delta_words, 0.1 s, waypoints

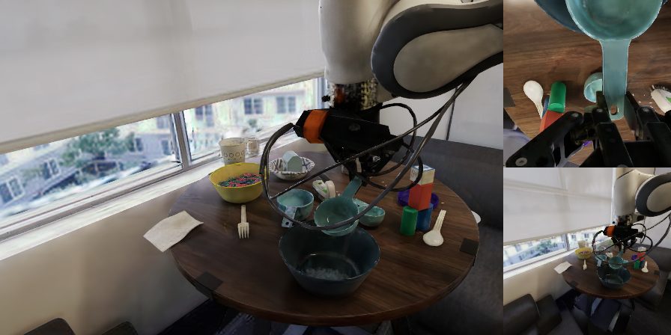R 189 267 543, 17 96 24, -72 -5 69, 22. Camera 423, -3 39 92, 100 9 0

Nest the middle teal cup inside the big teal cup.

R left 25 up 8 away 47 tipnear 1 ccw 5 tipleft 1 close 22
